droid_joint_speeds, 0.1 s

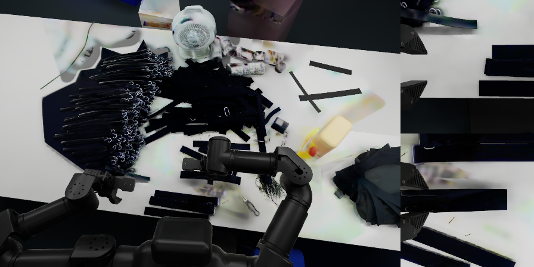R joints -95 -33 97 -116 -80 82 11, 363 -91 83, 0 0 -100, 100 -6 0, 35. L joints -47 96 -57 -151 5 52 -72, 256 315 111, 0 -1 -100, -100 9 0, 42. Camera 79 -48 1267, 39 1 -92, 5 -100 1

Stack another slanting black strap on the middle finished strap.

[0.13, 0.28, -0.16, 0.15, -1.02, 0.12, -1.08, 1.00, 0.00, 0.00, 0.00, 0.00, 0.00, 0.00, 0.00, 0.61]
